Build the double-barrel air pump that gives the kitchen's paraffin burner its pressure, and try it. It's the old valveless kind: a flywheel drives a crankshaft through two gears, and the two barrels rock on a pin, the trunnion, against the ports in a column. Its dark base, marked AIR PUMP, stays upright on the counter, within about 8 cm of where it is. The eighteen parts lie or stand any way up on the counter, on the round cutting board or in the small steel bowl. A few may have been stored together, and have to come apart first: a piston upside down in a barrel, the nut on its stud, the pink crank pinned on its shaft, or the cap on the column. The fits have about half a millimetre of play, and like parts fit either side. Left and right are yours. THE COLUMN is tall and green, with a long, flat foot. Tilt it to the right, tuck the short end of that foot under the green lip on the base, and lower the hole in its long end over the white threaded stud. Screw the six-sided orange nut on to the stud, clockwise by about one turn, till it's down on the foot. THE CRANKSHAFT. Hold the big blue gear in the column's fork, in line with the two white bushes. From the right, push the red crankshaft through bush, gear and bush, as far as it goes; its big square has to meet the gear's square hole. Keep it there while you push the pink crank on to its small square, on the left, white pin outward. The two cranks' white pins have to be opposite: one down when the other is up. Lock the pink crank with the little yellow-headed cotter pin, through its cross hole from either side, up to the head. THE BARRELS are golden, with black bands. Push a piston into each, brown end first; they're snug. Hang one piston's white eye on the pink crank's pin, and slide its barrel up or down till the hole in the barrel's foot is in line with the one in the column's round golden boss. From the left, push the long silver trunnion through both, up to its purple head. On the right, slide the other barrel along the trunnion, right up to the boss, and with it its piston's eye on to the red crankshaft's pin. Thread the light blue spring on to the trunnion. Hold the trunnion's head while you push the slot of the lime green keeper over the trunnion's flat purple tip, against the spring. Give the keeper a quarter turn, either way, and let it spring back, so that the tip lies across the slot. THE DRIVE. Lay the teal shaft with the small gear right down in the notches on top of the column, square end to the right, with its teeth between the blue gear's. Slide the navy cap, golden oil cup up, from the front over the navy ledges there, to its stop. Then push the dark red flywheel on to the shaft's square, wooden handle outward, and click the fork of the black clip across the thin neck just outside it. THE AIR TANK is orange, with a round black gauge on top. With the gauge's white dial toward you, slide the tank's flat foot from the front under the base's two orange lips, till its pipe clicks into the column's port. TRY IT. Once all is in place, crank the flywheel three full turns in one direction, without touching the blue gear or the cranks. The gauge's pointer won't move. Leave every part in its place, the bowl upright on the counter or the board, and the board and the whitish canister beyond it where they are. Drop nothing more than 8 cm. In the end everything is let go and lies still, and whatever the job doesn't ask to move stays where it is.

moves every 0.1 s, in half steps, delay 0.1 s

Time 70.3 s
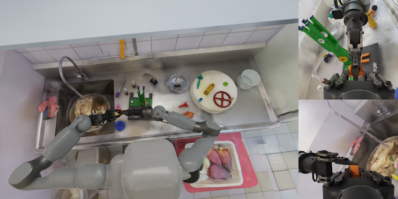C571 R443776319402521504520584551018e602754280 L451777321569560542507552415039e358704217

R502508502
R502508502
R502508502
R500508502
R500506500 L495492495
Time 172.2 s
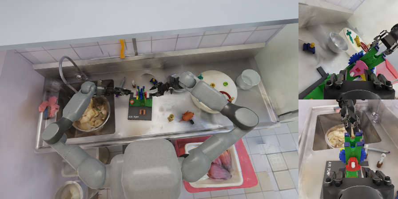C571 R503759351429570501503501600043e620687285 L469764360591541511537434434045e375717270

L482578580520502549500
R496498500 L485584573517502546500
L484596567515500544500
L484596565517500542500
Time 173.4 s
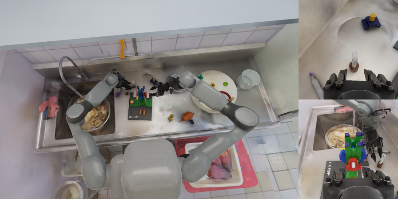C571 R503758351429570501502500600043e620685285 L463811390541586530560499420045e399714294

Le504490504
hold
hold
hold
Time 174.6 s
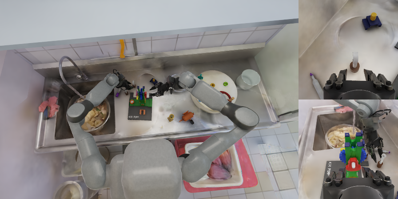C571 R503758351429570501502500600043e620685285 L463812391540586531561500421045e400714295

L513530510500494498500
L514534514500494498500
L515532512e529508513
L509526511e527500513
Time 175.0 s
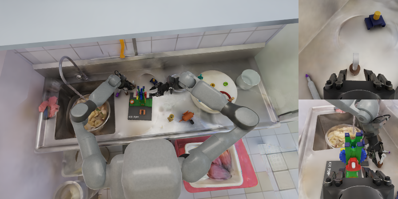C571 R503758351429570501502500600043e620685285 L467817392540586532563499423045e403716296

L497512508502498504460
L495502505502498502460
L498500500500500500467
L500500500500500500474
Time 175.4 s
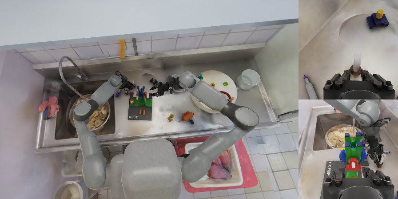C571 R503758351429570501502500600043e620685285 L467820393539586533564500423027e406716298

L498500500500500500474
L498500500500500500474
L500488500
L500476500
L502458500
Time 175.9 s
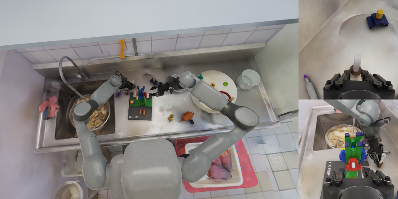C571 R503758351429570501502500600043e620685285 L467818393539586533564500423027e405715297

L504446500
L504450502
L504460502e498464504
L502482498e502474504
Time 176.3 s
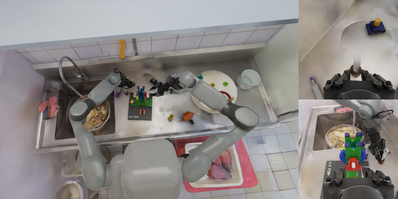C571 R503758351429570501502500600043e620685285 L467809393540586533565499424027e403711297

L500494500
hold
hold
hold
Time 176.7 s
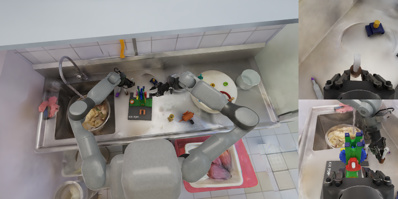C571 R503758351429570501502500600043e620685285 L467808394539586533564500423027e402707297

hold
L501488494500502498490
L497476490500504498490
R496486498502498502480 L491446477501508494490
R492472497504498504480 L490424465501512490490
R485436492507494509485 L484406448503516490490e438436458
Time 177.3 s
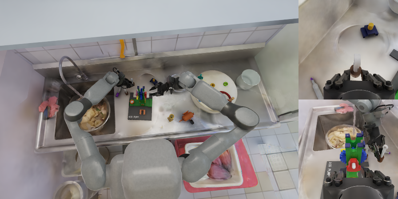C571 R502757351428569501502500600027e620685285 L465799389545584531560497420027e396702293

R477406489511490513495 L486400432505520491490e432432446
R468380484516486518500 L484410414511524493490
R463372475520484518500 L482428401516526498490
R447388457524480517500 L484456383518528500490
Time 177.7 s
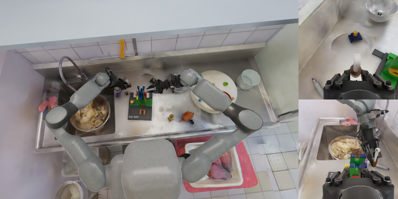C571 R496736347421561500493490599023e621683283 L461782374552580530548502412027e382693280

R434404442529478513500 L486474378522526503490
R418468428527478507500 L481496373524522505490
R404516424526480505500 L485504369524520505490
R403568418514482500500 L484510367521514507490e439538370
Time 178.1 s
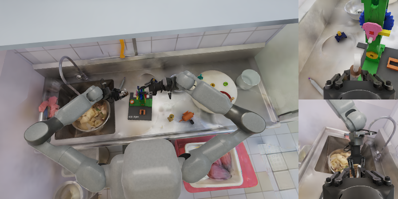C571 R483725338417555501483472594023e620681283 L456779354554577534535517408027e369691261

R409590419508484497500 L484512367519512506490e448546361
R418608426504488496500 L488510380514506504490
R424618427500492496500 L490508394512502501490
R435616436496494496500 L495506427508502503490
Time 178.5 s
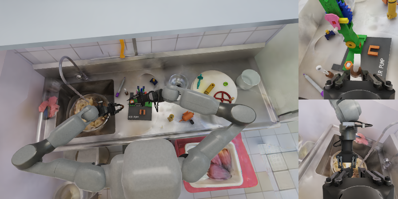C571 R465742325417555499476464590023e613683292 L451782330552574541528531409027e359697236

R443608439496496496500 L500504452
R463578459e463536538 L500498480
R478554467e477530525 L499500492
R489524489
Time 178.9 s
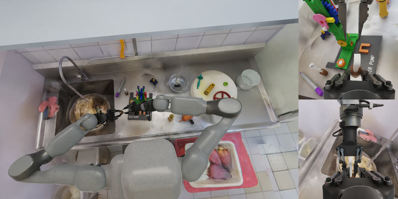C571 R455760316418557498474466590023e605688301 L450782322552574542527533409027e358699226

R495508495
hold
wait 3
R492504501500504496500
R484506500499506494500
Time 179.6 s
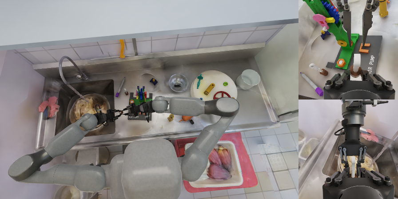C571 R454762316419558499475466591023e603689303 L450782322552574542527533410027e358699226

R475508491
R475510491500500498500
R480514496
R484510496500502498500
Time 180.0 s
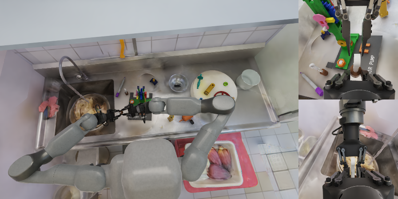C571 R450764314420560499475467591023e599689305 L450782322552574542527533410027e358699226

R490508501
R490504497
R490506499
R488508501
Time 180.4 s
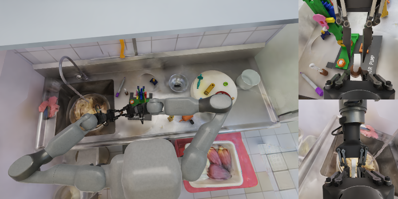C571 R448765314420560500476467591023e597690307 L450782322552574542527533410027e358699226

R490508501
R492506501
R496502502498500500477
R500500502498500500477
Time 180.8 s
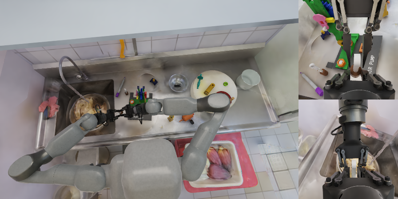C571 R447766314420560500475467591015e595690308 L450782322552574542527533410027e358699226

R500500500500500500486
R500500502500500500491
R500500502500500500491
R500500502500500500491
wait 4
L500500500502500500515
L500500500502500500515
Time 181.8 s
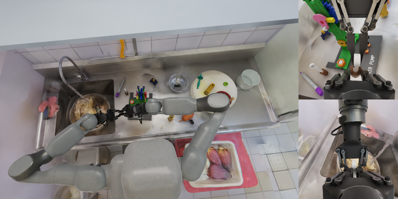C571 R446766314420560500475468591010e595690308 L450782322552574543527533410028e358699225

L500500500500500500514
L500502500500500500505
hold
hold
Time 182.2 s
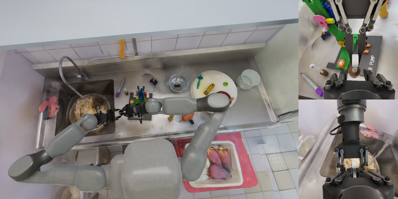C571 R446766315420560500475468591010e595690308 L450782322552574543527534410041e358700224

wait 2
L493492495
L487484490
L482468486
L476458481
L480462484
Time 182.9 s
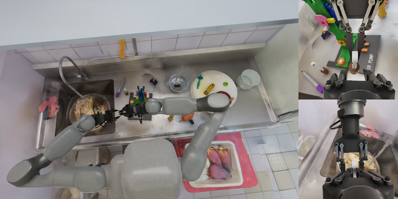C571 R446766315420560500475468591010e595690308 L447779319552574543527533410041e358701219

L485470488
L495484493
L498492500
hold
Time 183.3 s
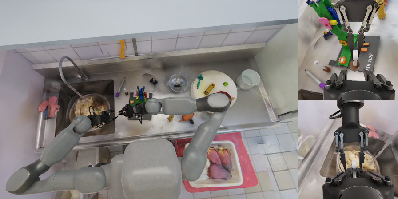C571 R446766315420560500475468591010e595690308 L444774317552574543527533410041e359702212

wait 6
R513498495498498498491
R523496491498496498491
R550490484496490496491
R573486476495484493491
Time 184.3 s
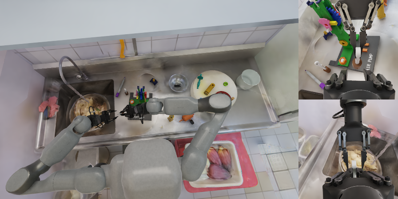C571 R451766311422562494470470591010e599689305 L444774317552574543527534410041e359702213

R600476488495482491491 L512504499498504498514
R618472494497480490491 L524508501498508498514
R625468513501484490491 L548522502497516494510
R628468527503488490491 L570532502495522491500
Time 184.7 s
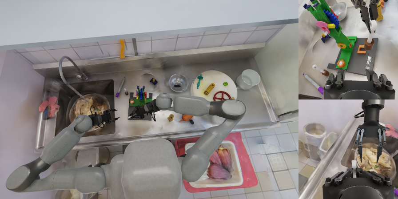C571 R473762306429567480453476585010e611685294 L450775317557572539522533408055e359701220

R625468549509494493491 L591544501491528489500
R621468563513498493491 L605548500489530487500
R616470574513502493491 L607552501490528485500e523516628
R611470580515506494491 L609550501490524483500e532536619
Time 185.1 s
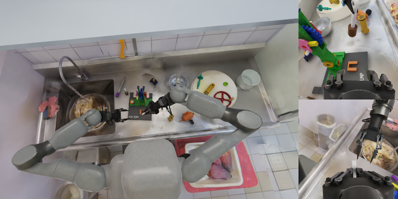C571 R494757313434572480447474581010e622684282 L468782317569569524507527404055e361698240

R604472589519512494491e539522442 L612548503488520478500
R598470594521514496491 L612548505488518478500
R587470599520518498491 L610550507486514478500
R585474603520520498491 L614550505487510476500e561582582
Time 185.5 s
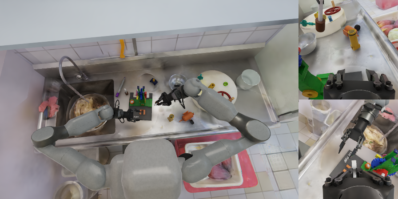C571 R517752333437577496453465581010e629688271 L495791316582557506494518402055e371709264

R570478593520520500491 L614550507487506476500e563598564
R559480583518520502491 L614550505487502474500
R540486557512512501491 L614548507485498474500
R526488537508508501491 L612552507485494476500
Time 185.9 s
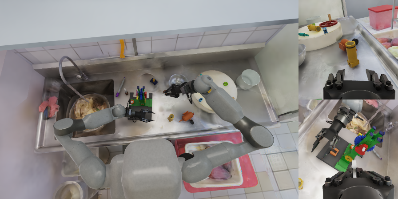C571 R528749348437577512462456581010e632690266 L519800317591541498494510401055e384726277

R512492520 L600546508486492478500e571600514
R505494509 L588540506486492480500e564596500
R504496504 L557528509490492485500
R504496504 L538518506493494491500
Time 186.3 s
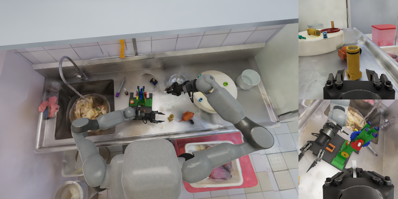C571 R529749350437577514463455581010e632690265 L536806317596528499498503400055e395740281

R502496504 L513512510496496498500
R502496504 L505504505
R502498504 L500502504
hold
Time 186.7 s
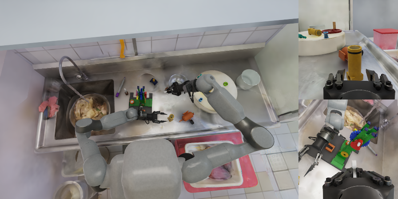C571 R529749350437576515464454581010e632690265 L539808318597526500500501400055e399744281

hold
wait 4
L510502501
L518504502
L532508502500502498500
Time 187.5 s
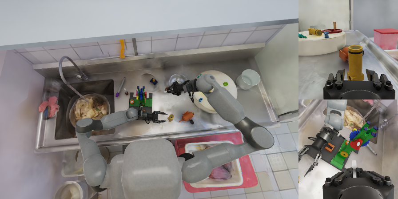C571 R530748350437576515464454581010e632690265 L541808318597526500500501400055e401745282

L538512502
L534512500
L524510501
L510506501500500502460
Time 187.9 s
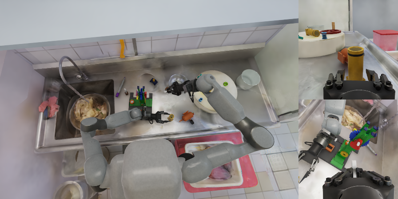C571 R530748350437576515464454581010e632690265 L548810318597525500500501400055e405747283

L502502500500500500460e501508494
L500500502500500500460e499508494
L498502502500500500463
L498500502500500500463
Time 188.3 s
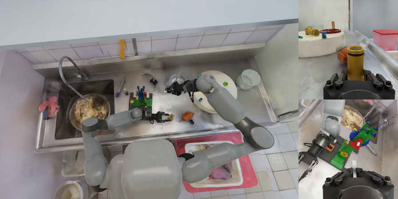C571 R530748350437576515464454581010e632690265 L548810318597525500500500400038e406748283

L500500500500500500463
L500488500
L500478500
L500456500
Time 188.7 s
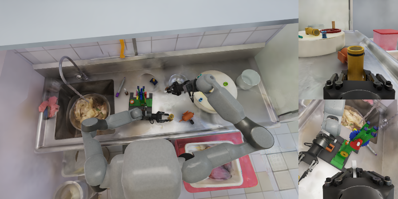C571 R530748350437576515464454581010e632690265 L548809318597525500500500400038e405747283

L502444498
L504448498
L504458498
L502478498e493502493
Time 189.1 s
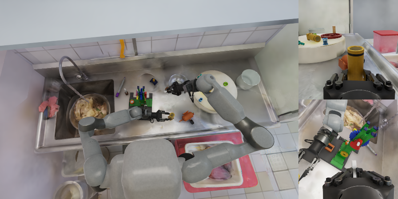C571 R530748350437576515464454581010e632690265 L548801318597525500500500400038e403745283

L500490500e497508492
hold
hold
hold
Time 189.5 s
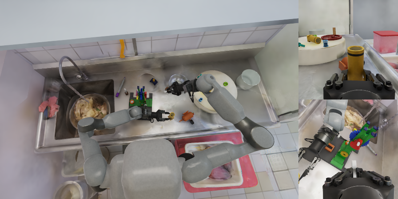C571 R530748350437576515464454581010e632690265 L548799319597525500500500400038e402745283

hold
L486498496502504500490
L472498497
L434498498504510502490
L404496493504518504490
R491502491498500502491 L377496498505520507490
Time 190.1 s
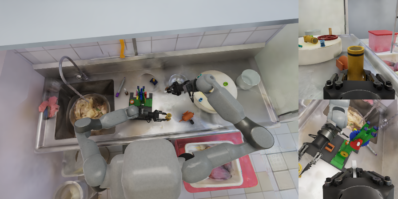C571 R530748350437576515464454581010e632690265 L536799316596526492491502400038e395742279

R484504482495498505491 L368496494507520507490e437478454
R463510455488496513491 L360498493507518509490e436484446
R449516440484496516491 L362494494507516507490
R433524420477494521491 L376492495509514507490
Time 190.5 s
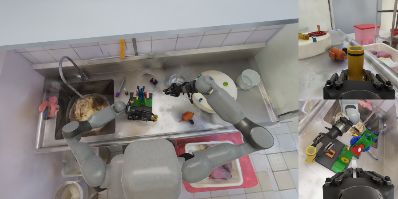C571 R523749344431572509466456583010e632691265 L509798313592532479476506403038e384736272

R424526408473494525491 L385494498507510509490
R423530404471496525491 L420496499505506507490e474488469
R421528402469498525491 L448500500504504504490e485500476
R423528402467502522491 L480498500
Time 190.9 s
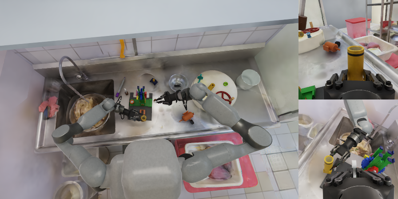C571 R507753327419558496471467590010e632693265 L491797312589537474469508405038e377731266

R423528402467504522491 L494500503
R430526411470504519491
R439524418470502515491
R458516443479502510491
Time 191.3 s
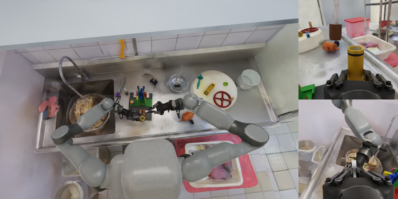C571 R493757312411545489479482596010e632695267 L491797312589537474469508405038e377731265

R473512458487500505491
R486504478494500503491
R495502487
R499502494
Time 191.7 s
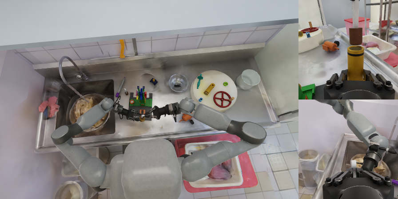C571 R490758308410542487480487597010e631696269 L490797312589537474469508405038e377731265

R500500496
R500500496
R500500496
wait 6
R500500500500500496491
R502500500501500494491
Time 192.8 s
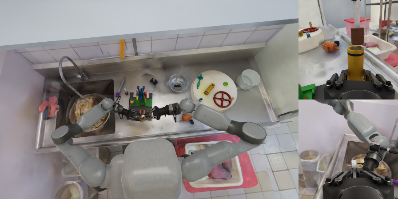C571 R490758307411543487480488597010e631696268 L490797312589537474469508405038e377731265

R500496500503500494491
R502498502503500492491
hold
hold
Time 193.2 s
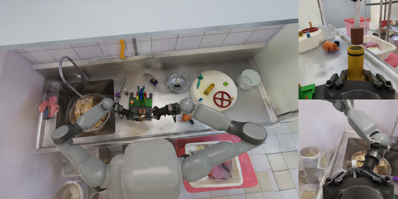C571 R490758307412546487479488597010e631695268 L490797312589537474469508405038e377731265

hold
hold
R498502500
R498504502502498498491
R498510502
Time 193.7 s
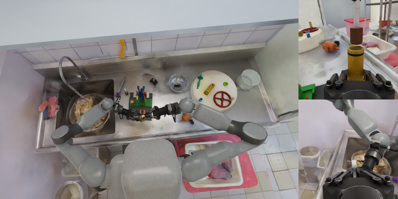C571 R490758307413547487478487597010e631695269 L490797312589537474469508405038e377731265

R500514504
R502512504
R502512504
R502514504
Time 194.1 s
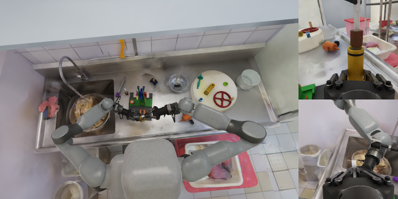C571 R490760307413547487478486597010e630695270 L490797312589537474469508405038e377731265

R502518504
R502516502
R500514502
R502510502
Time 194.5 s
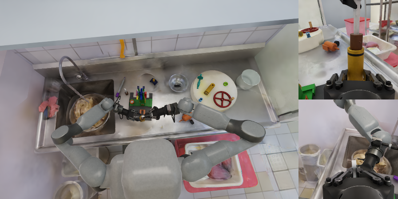C571 R490761307413547487478486597010e630695271 L490797312589537474469508405038e377731265

R502508502
R502506502
R502506502
R502506502
R502504500
hold
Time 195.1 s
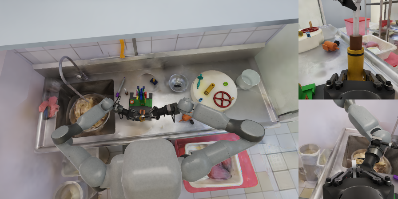C571 R490762308413547487478486597010e630695271 L490797312589537474469508405038e377731265

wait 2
R500510502
R498516502500498500491
R498526504
R496530504
